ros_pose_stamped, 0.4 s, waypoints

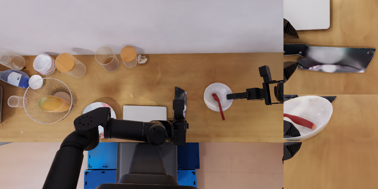R 378 -438 67, -4 59 -81, 2 -81 -59, 6. L 245 -153 60, 12 -13 -98, -3 -99 13, 45. Camera 295 7 917, 11 3 -99, 2 -100 -3
right_pose: {position: {x: 0.3777, y: -0.4380, z: 0.0668}, orientation: {x: -0.951, y: -0.016, z: 0.013, w: 0.309}}
right_gripper: {position: 0.0062}
left_pose: {position: {x: 0.2449, y: -0.1530, z: 0.0604}, orientation: {x: 0.996, y: -0.013, z: 0.059, w: 0.067}}
left_gripper: {position: 0.0454}

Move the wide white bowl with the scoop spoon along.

right_pose: {position: {x: 0.3798, y: -0.4367, z: 0.0736}, orientation: {x: -0.950, y: -0.016, z: 0.009, w: 0.313}}
right_gripper: {position: 0.0000}
left_pose: {position: {x: 0.2452, y: -0.1537, z: 0.0668}, orientation: {x: 0.996, y: -0.014, z: 0.060, w: 0.070}}
left_gripper: {position: 0.0463}
